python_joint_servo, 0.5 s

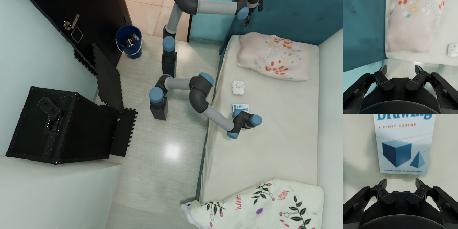R joints 164 -43 70 -122 -89 -117, 792 -334 503, 10 -1 -100, 98 20 9, 85. L joints -169 -74 78 -104 -89 6, 610 511 782, 17 4 -98, 9 -100 -3, 85. Camera 221 -673 1881, -5 23 -97, 98 21 0
right.servo_j([2.858, -0.750, 1.214, -2.128, -1.555, -2.048])
right.gripper.move(0.085)
left.servo_j([-2.944, -1.291, 1.354, -1.808, -1.561, 0.110])
left.gripper.move(0.085)

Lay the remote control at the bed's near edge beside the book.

right.servo_j([2.855, -0.793, 1.175, -2.056, -1.552, -2.052])
